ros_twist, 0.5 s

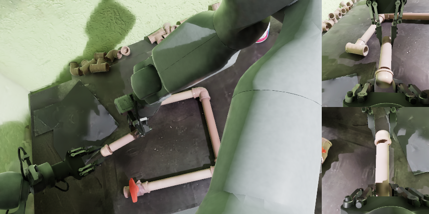R 383 -14 58, -4 48 -88, 96 26 10, 25. L 359 94 59, 31 -72 -62, -95 -29 -14, 34. Camera 76 -244 847, 42 14 -90, -24 -94 -26

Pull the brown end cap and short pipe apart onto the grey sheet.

right_twist: {linear: {x: 0.048, y: 0.102, z: 0.024}, angular: {x: -0.27, y: 0.02, z: 0.38}}
right_gripper: {position: 0.000}
left_twist: {linear: {x: 0.014, y: 0.061, z: 0.029}, angular: {x: -0.21, y: 0.07, z: 0.62}}
left_gripper: {position: 0.000}
